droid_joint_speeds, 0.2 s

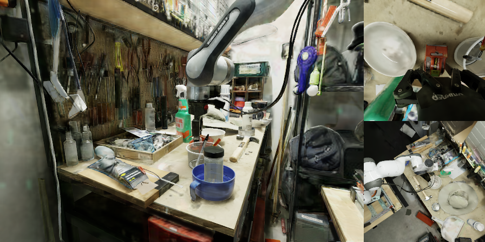R joints -4 22 -10 -115 5 139 -35, 588 -144 40, 0 0 -100, -28 96 0, 71. Camera 312 492 260, 47 -86 -19, -88 -48 -2

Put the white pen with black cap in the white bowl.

[-0.01, 0.00, 0.00, 0.01, 0.01, -0.06, -0.02, 0.19]
